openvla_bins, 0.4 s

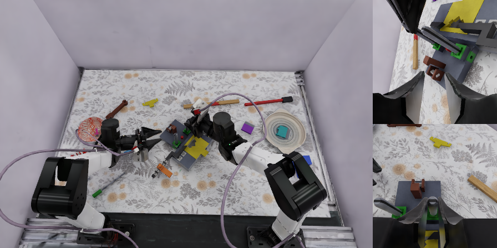R 5 -9 885, -75 -41 51, 62 -69 36, 14. L -110 49 880, 97 -8 23, 0 95 32, 30. Camera 909, 0 -46 -89

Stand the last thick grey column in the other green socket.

128 126 122 126 130 127 0 128 128 128 128 128 128 86
